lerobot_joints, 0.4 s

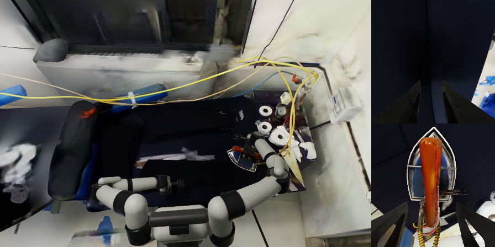R joints -66 63 -78 -78 16 26 -55, 424 -415 157, 0 1 -100, 90 -43 0, 68. L joints -43 43 -89 -119 13 66 -18, 251 94 28, 0 -1 -100, -100 -4 0, 30. Camera -97 -33 1386, 51 -1 -86, -7 -100 -2
{"right_j1.pos": -65.9, "right_j2.pos": 62.9, "right_j3.pos": -78.3, "right_j4.pos": -78.4, "right_j5.pos": 16.5, "right_j6.pos": 26.0, "right_j7.pos": -55.3, "right_grip.pos": 76, "left_j1.pos": -43.3, "left_j2.pos": 43.4, "left_j3.pos": -89.2, "left_j4.pos": -118.7, "left_j5.pos": 12.7, "left_j6.pos": 66.4, "left_j7.pos": -18.4, "left_grip.pos": 33}

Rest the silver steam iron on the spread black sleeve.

{"right_j1.pos": -61.2, "right_j2.pos": 60.6, "right_j3.pos": -77.4, "right_j4.pos": -75.5, "right_j5.pos": 16.1, "right_j6.pos": 25.0, "right_j7.pos": -51.8, "right_grip.pos": 77, "left_j1.pos": -51.8, "left_j2.pos": 42.5, "left_j3.pos": -89.2, "left_j4.pos": -119.5, "left_j5.pos": 13.2, "left_j6.pos": 68.7, "left_j7.pos": -25.7, "left_grip.pos": 34}
